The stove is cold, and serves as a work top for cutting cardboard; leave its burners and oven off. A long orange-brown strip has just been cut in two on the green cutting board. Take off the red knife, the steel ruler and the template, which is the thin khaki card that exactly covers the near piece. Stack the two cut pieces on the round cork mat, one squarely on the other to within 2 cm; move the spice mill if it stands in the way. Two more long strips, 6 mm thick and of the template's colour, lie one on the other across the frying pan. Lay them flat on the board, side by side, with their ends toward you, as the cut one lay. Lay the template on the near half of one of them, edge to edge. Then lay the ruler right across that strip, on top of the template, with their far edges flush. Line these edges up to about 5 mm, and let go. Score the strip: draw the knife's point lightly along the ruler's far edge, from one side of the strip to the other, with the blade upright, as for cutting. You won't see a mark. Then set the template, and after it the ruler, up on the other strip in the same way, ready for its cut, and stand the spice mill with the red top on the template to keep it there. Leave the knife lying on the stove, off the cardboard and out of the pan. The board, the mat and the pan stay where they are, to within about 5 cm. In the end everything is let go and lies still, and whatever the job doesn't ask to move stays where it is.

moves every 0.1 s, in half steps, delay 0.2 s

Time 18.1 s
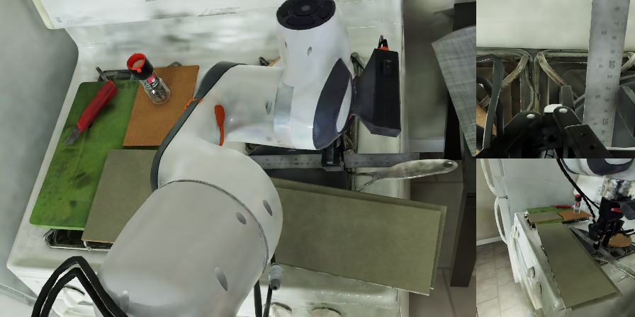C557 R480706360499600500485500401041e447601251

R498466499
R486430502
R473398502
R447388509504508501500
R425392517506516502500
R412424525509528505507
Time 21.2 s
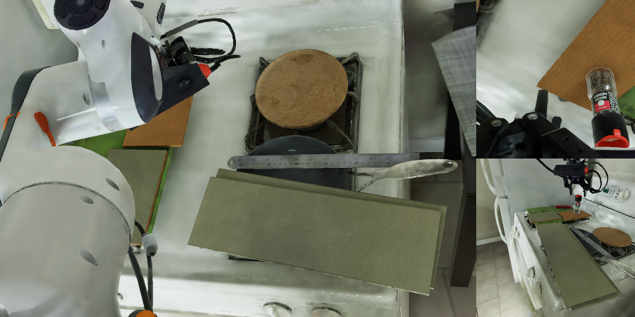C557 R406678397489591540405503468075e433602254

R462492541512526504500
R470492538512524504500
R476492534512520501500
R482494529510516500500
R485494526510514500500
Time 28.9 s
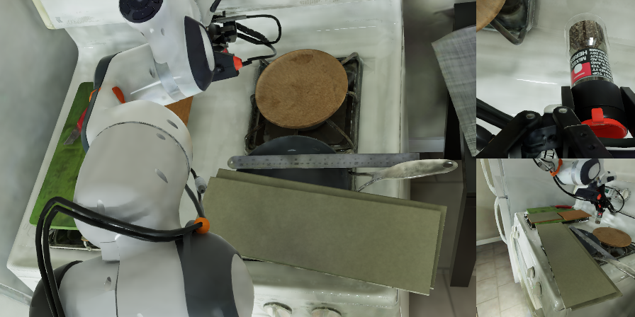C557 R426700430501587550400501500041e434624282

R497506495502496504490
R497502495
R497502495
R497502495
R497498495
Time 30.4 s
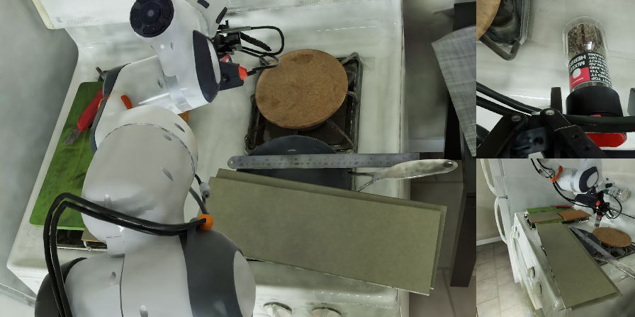C557 R426706430500586551400500499065e434626283

R499490494
R499492494
R499496494
R498498496
hold
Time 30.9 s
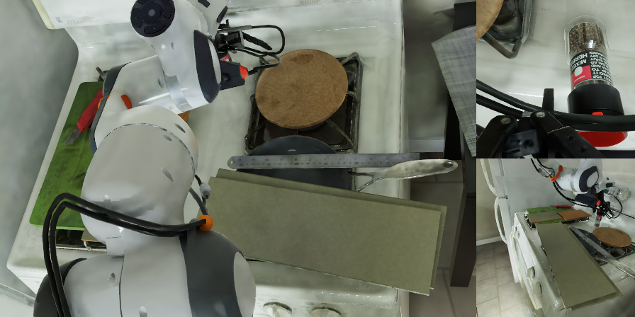C557 R426704430500586551400500498067e434625282

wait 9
R502488494
R501476486
R498448468
R494424449
R471422439496506502500
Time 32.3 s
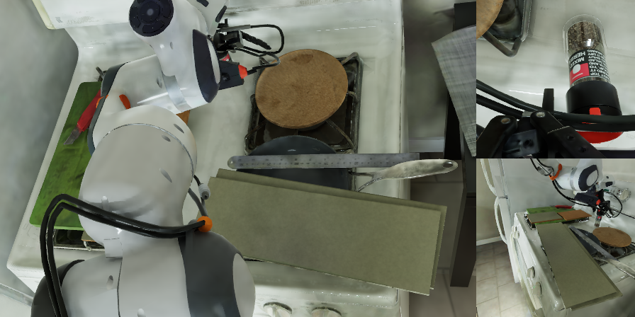C557 R426702429499586551400500498067e434622280

R451432433492510501500
R455458444492512501500
R442484454493516499500
R439502464492520497500
R434512471492522497500
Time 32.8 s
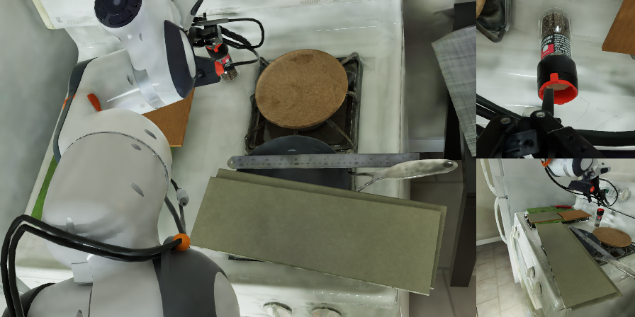C557 R417689421498586551400497500067e432615273

R425512476492524497500
R423508478492524497500
R425506482494524495500
R426502487494526495500
R425502495494526495500
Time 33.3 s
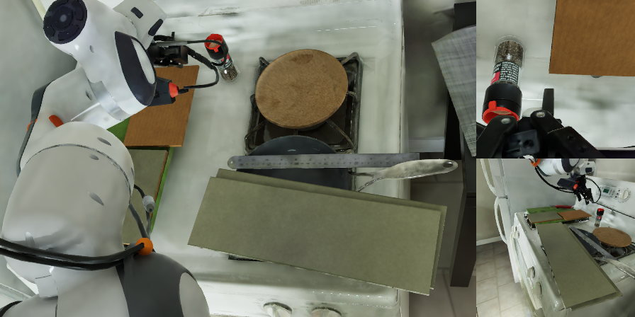C557 R400691415501589546401496510067e425615271

R424502499495526493500
R423506503495526493500
R419508505497526495500
R420508508497526495500
R420508508498526493500
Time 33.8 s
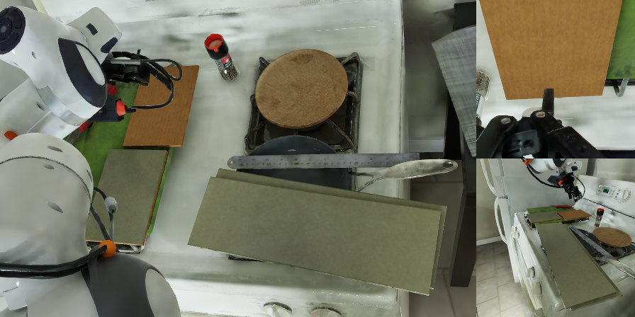C557 R381692410506591540403496523067e417617272

R419506510498526493500
R421506509499526492500
R448504515501520493500
R454504517502518491500
R461502517502518491500
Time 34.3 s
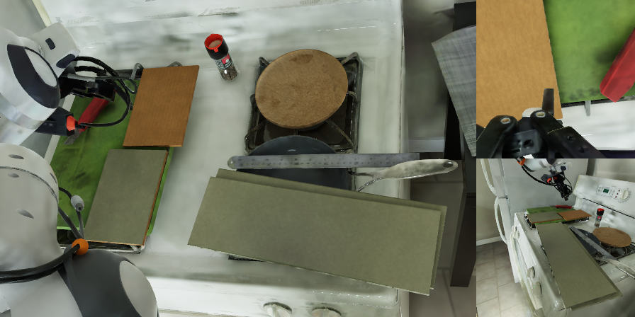C557 R365693407509593536405497532067e410623274

R462500516502518491500
R463500514503518492500
R468502515503516492500
R478502515503514492500
R483500515503512492500
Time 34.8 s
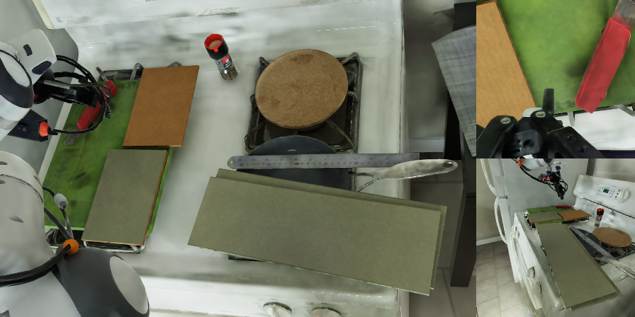C557 R357694406511594534407497537067e405629277

R486500514503512492500
R486500512503512492500
R484500510505512494500
R483500509505512494500
R490500510505510494500
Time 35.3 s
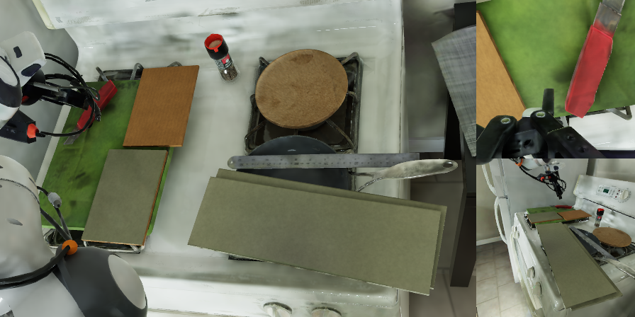C557 R353694406512594533408498540067e403633279

R495500509503510492500
R501500511503508492500
R504500511503508492500
R503500510505508494500
R503500510505508494500
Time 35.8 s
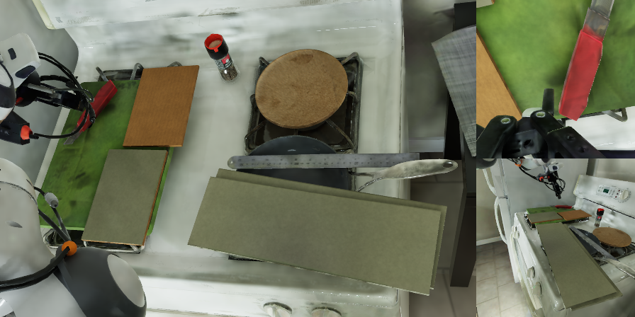C557 R352694406513594532409498541067e401636279

R501498508504506495500
R499496507504504495500
R501494506
R502496504
R503498502
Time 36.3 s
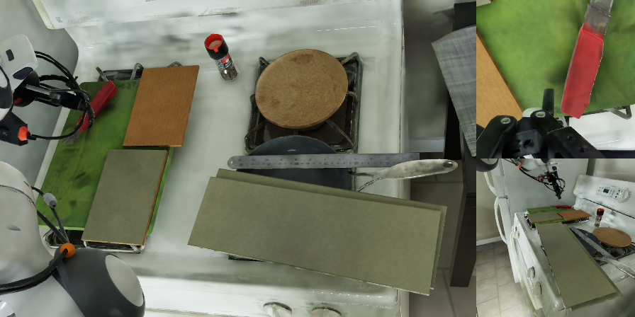C557 R352694407516593533410500544067e400638280

hold
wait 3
R502510501
R505520504
R507544511
R508558516
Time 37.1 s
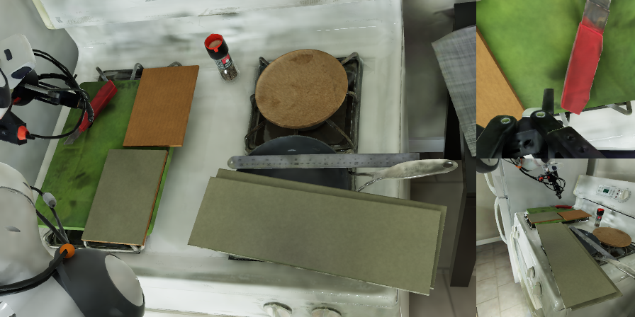C557 R352694408517593534410500544067e400639280

R506554518
R504550521
R501542521505498504500
R498536519505498504500
R498530516505498504500
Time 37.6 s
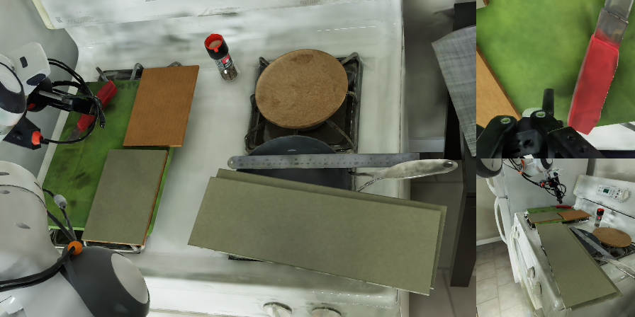C557 R354704409518593532410502544067e400642282

R499526514505498504500
R499522514505498504500
R500520513
R500518513
R499518512
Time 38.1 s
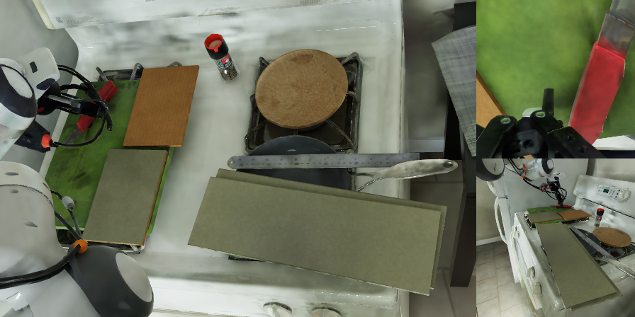C557 R355709411518593532410502544067e400645283

R499516512
R499512512
R497508510
R497504510
R495502509
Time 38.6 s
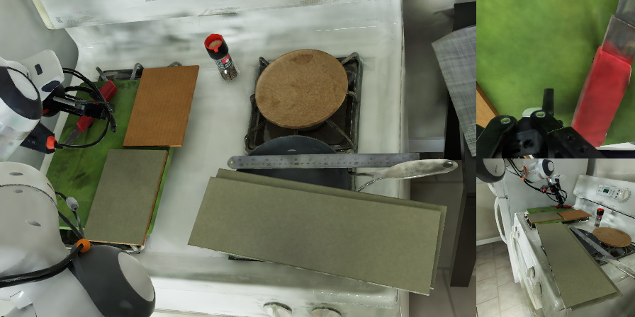C557 R355711412518593532410502544067e400645284

R495502509505498504460
R498504506503500502460
R500504503500500503460
R501502498499500502460
R500500497499500502460
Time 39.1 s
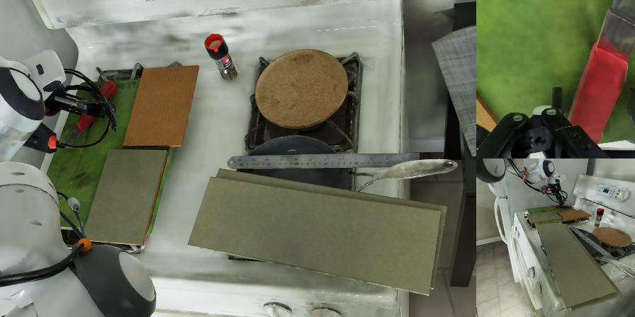C557 R355711413517593534410500544045e400646284

R498500496499500502464
R498500496499500502469
R498498496499500502469
R498500496499500502469
R498500496
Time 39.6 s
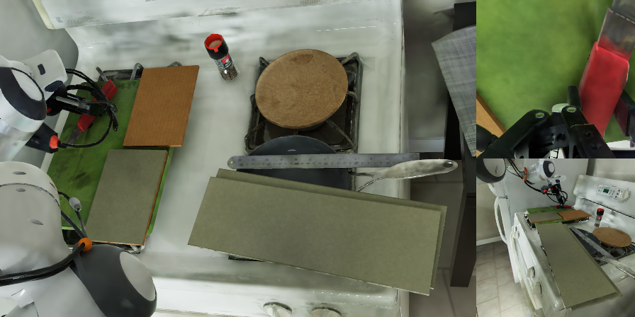C557 R355711413517592534410500544031e400645284

R498500496
R498500496
R498500496
R498500496
R498500496
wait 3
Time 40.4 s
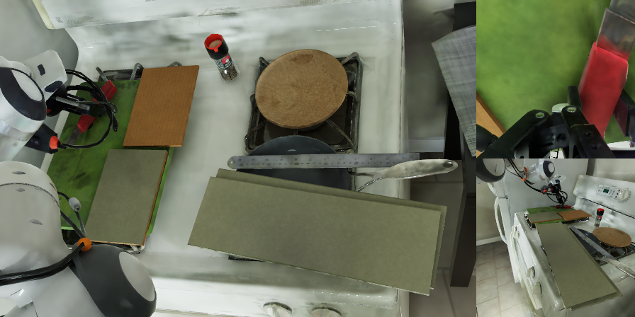C557 R355711413516593534410500544031e400645284

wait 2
R504484498
R508470496
R527448485500498500490
R545430475500496500490
R567438461498492499490
R582452450500486497490
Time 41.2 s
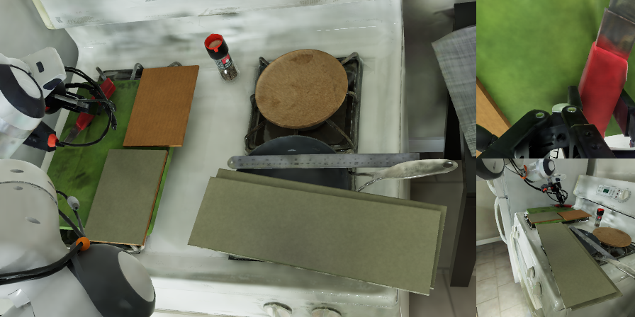C557 R358705412515593534410498544031e403638281

R586470446498484496490
R591486439498482496490
R594492436499482494490
R596496436499480494490
R572496450499484494490
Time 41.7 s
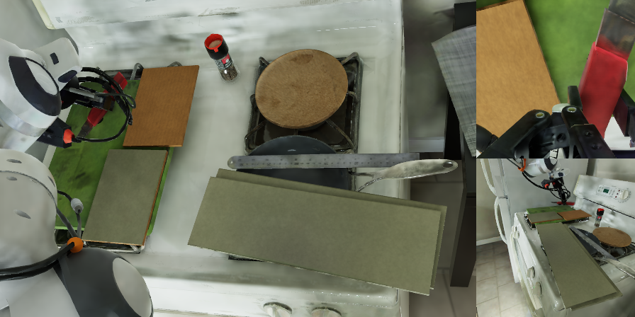C557 R370701406512593535408497540031e409623274

R572494450501484493490
R576492453502482494490
R584492452502480494490
R570490463502484494490
R573490463502484494490
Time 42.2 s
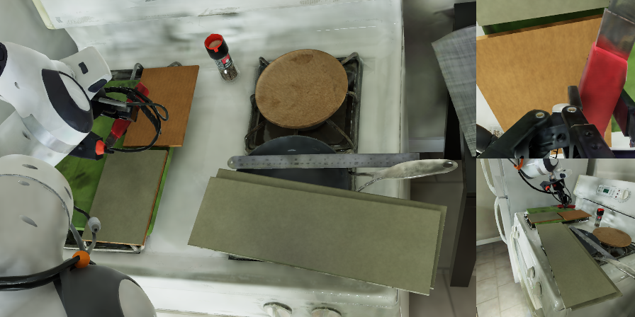C557 R383702397510593535406498533031e417612265

R574488461504482495490
R583490456504480495490
R564490467502484494490
R568490465501484496490
R570490463502482497490
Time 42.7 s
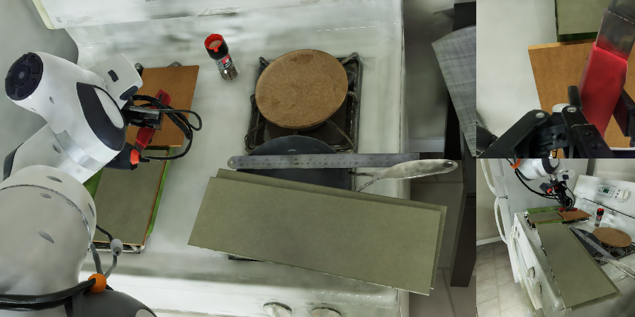C557 R398701389508593535404498527031e424605257

R579490461502482497490
R585500457501482498490
R584506454501482498490
R562526467501484498490
R540540481503488500490
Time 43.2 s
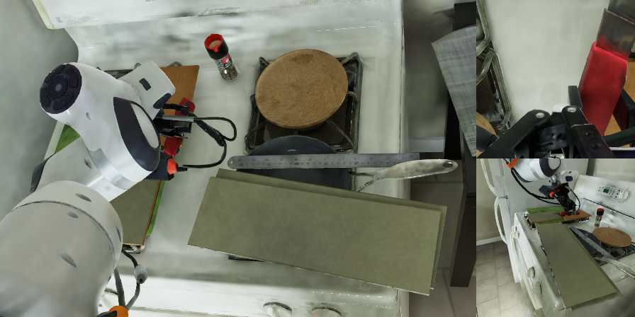C557 R411702382506593536402499520031e429601251

R519554495503490500490
R509562505501492498490
R504544514502494497490
R504544521502494497490
R506540525502496497490
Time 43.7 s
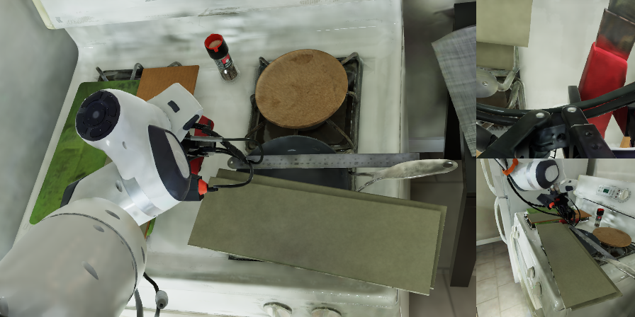C557 R415712376505593536401498517031e431600250

R507538526502496497490
R509536525502496497490
R510530526502496497490
R510526526
R510518526504496495490
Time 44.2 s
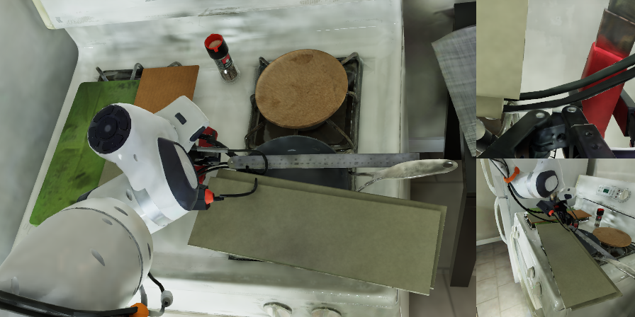C557 R414719376504593536401498516031e430602253

R510516526504498495490
R510516526504498495490
R510516526504498495490
R510516526504498495490
R511514524
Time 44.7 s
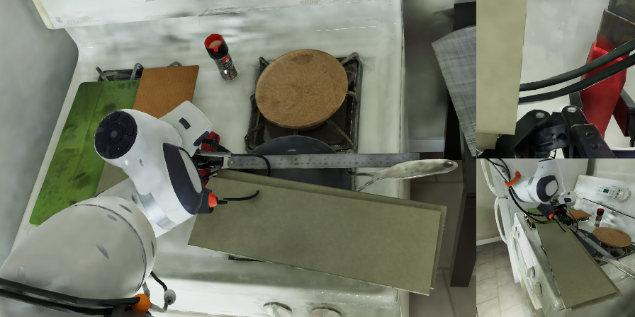C557 R414722376504593536401498515031e429603255

R511510524
R511506524
R511502524
R511500524
R510500523502498497514
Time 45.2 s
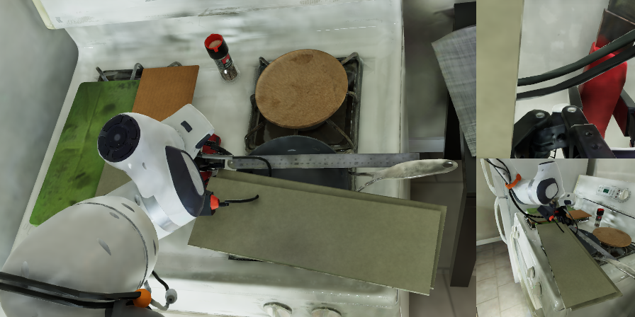C557 R415724376504593536401498515031e429604257

R504500521502498497514
R500500516501498498514
R498500509501500498508
hold
hold
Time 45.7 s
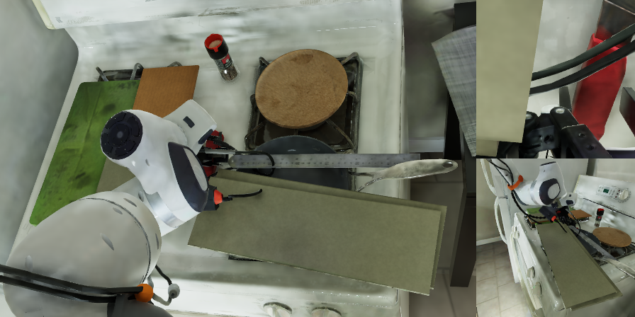C557 R416724379505592538401499514045e429604258

hold
hold
hold
hold
hold
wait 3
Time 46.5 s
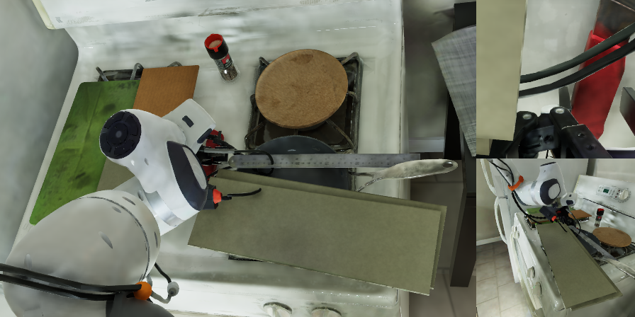C557 R416724380505592538401499515045e429604257

hold
R500484497
R500468497
R501428496
R502392494
R502372484494498495500
R500366474492496491500
R495394458489494479500
R495422445485492468500
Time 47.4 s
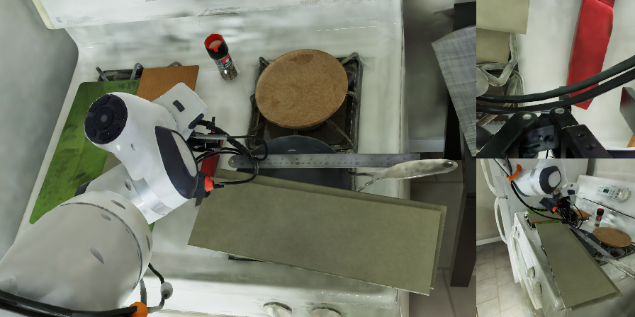C557 R416708380507592539401500516045e430601251

R494452434482492458500
R493468431483494454500
R492474430483494451494
R493472431483494451494
R495470429482496448493
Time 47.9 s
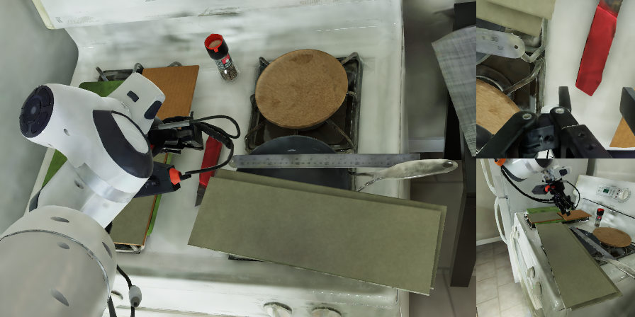C557 R415698370528590532404526509043e430597243

R496466431482496448500
R496466431482496448500
R495466432484494449500
R496466433484494449500
R496468433484494446500
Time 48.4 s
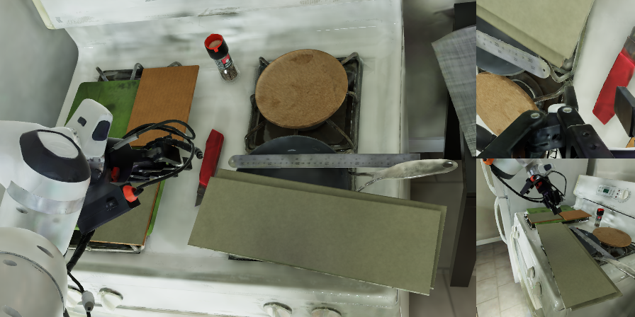C557 R414694358555579526418557501036e427597241

R496470433484496446500
R494472434484496446500
R494482439488498447500
R496492443491498447500
R500510449500502449500
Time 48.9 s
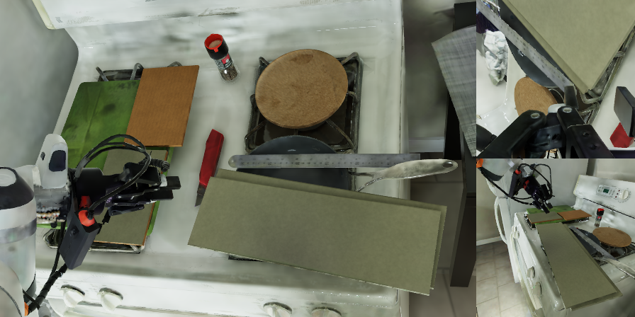C557 R413689346577559524441580493036e422598241

R503524451507504449500
R506536454512506449500
R508542455515506448500
R507544459512506453500
R504542465507504462500
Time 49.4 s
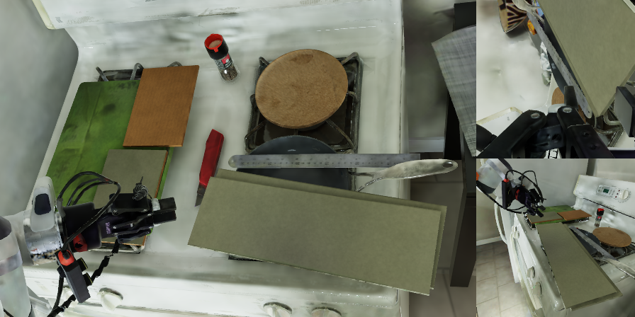C557 R413693338592531526469595499036e414602246

R504534472502504471500
R503524477500504477500
R503514480501506483500
R501508483498506486500
R498506483497506488500
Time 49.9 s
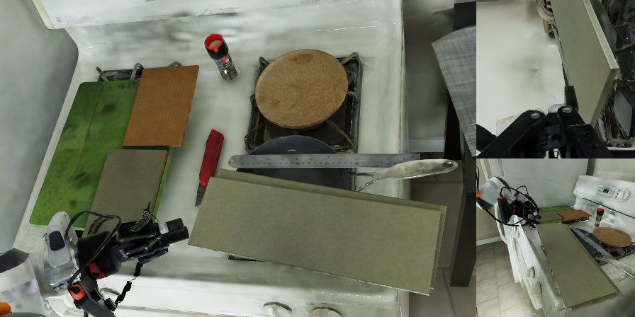C557 R414701334595513527486599504036e406608253

R497508485496504489500
R497510485496504489500
R497510485496504489500
R498506486496506492500
R497500488495506493500
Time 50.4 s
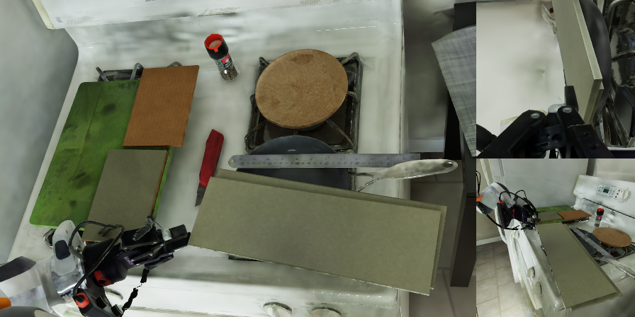C557 R414704332596508527490599504036e403611255

R497496490497506495500
R496492492497506495500
R497492490495506496500
R497492490495504496500
R496496492495504496500
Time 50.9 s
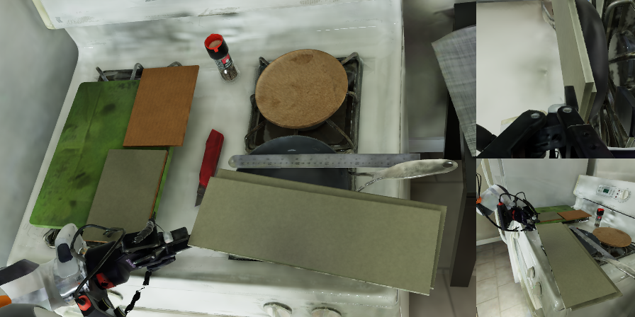C557 R415704332596507526492600504036e402612255

R496500492496504499500
R499502494496504499500
R501502496
R504502495
R502502497
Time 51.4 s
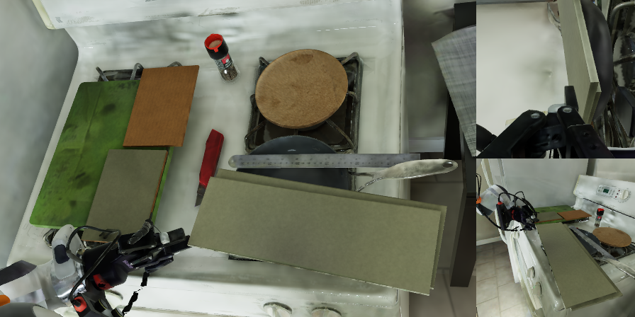C557 R414704331597505525494600503036e402612256

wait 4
R502500501
R502498504
R507500508
R513500510
R519500512
R523500513
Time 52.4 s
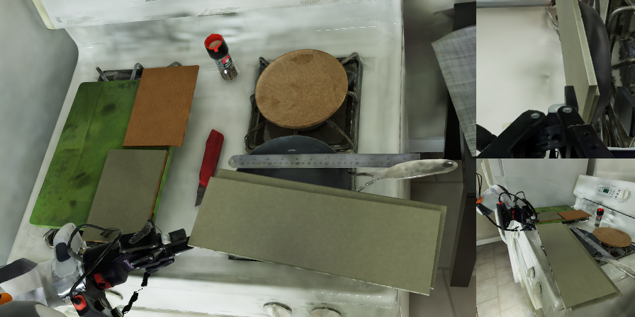C557 R414704331597506524493600503036e402612256

R524500514
R526500515
R526500515
R528502517
R523502516502494501500
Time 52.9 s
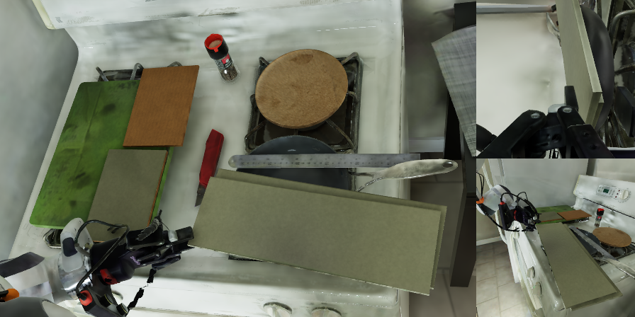C557 R418704332598506521494600503036e403612257

R525502517500492503500
R525502517500492503500
R523502516500490503500
R520500516500490503500
R517500514500490503500
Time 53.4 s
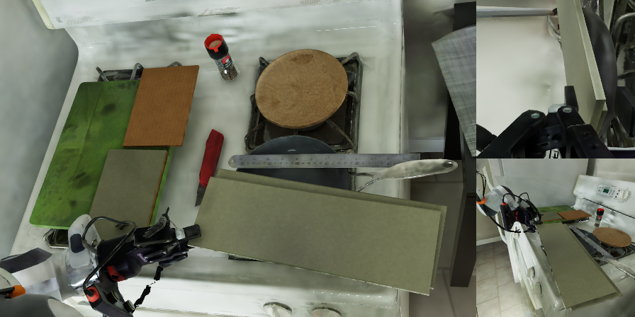C557 R421704332598505520494600502036e404612258

R514498514500490503500
R513498513502490504500
R510498513502492504500
R510498513502492504500
R509498512502492504500
R509498512500492503500
R508498509500492503500
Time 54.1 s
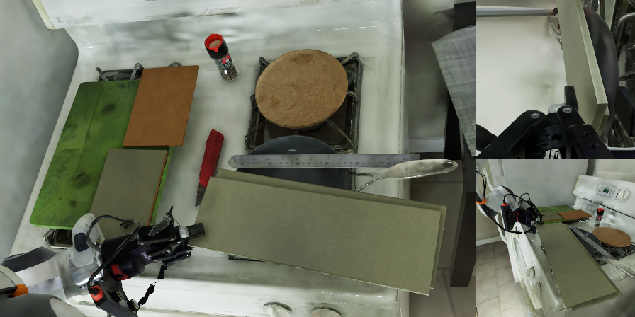C557 R422705333598505521494600503036e405612258

R506498505502494501500
hold
hold
R496500499
hold
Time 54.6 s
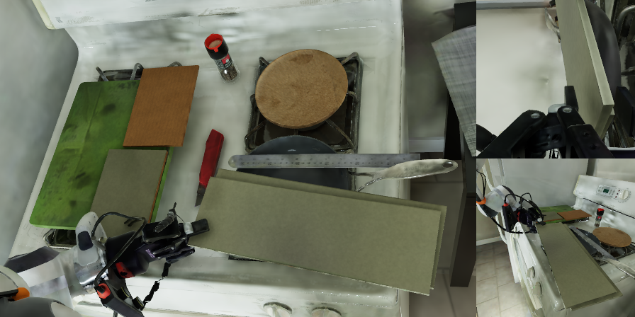C557 R424704334597507524493600503036e406610256

hold
hold
hold
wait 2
R500502500500500500464
R500502500500500500464
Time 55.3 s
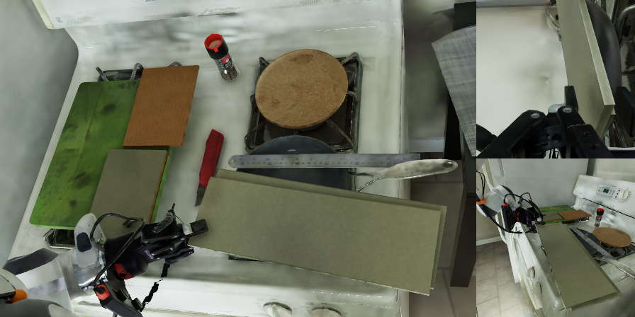C557 R423704334597506524493600503036e406610256

R500502500500500500467
R500502500500500500476
R500502500500500500485
R500502500500500500486
R500502500500500500486
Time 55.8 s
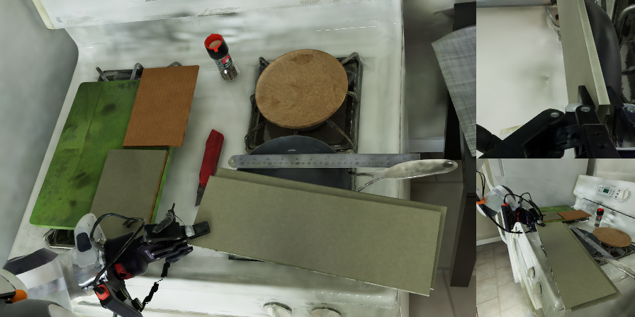C557 R423704334597506524493600503015e405610256

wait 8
R500496500500502497490
R500490500498502493490
R498476499497502488490
R498460499494504482490
R498432499493506479490
R496406499492506478490
R490384500494502482490
R486366499496498486490
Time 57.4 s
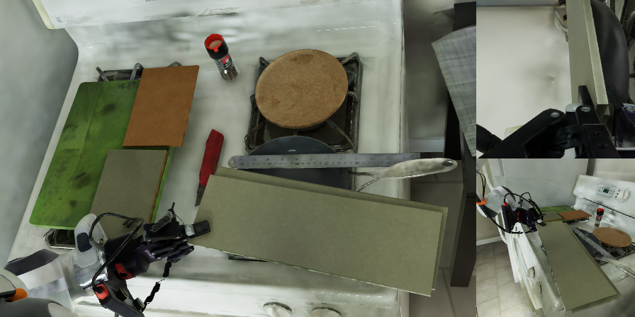C557 R424700335597501523499600501014e406610255

R471372498497486488490
R455386495497476490490
R439412493496462489490
R431434491496454489490
R425452495497448490490
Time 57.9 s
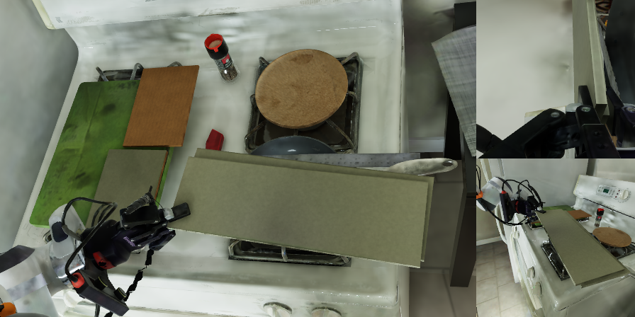C557 R415687337593499536501600501014e408606249

R426458497497446490490
R429458500499446492490
R429456500501446493490
R429454500501446493490
R427454499502446494490
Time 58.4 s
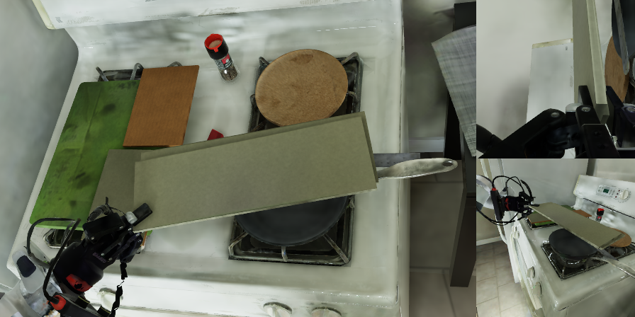C557 R399686339576498565502600501014e411601241

R427452499502446494490
R427452499504446495490
R427452499505446497490
R426452497505448497490
R426452497507448498490
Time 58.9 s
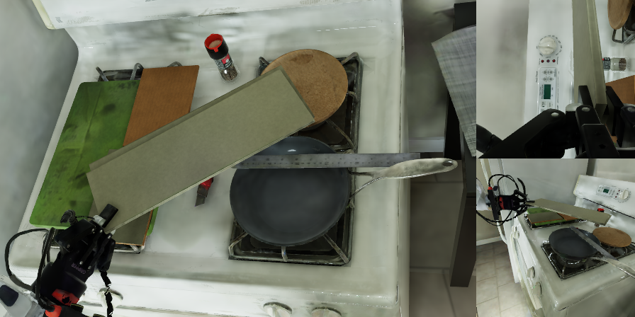C557 R385686341551499586502600500014e415598235

R424452496508448496490
R424452499510446497490
R426454500508448499490
R429454503508448499490
R431452507507450501490
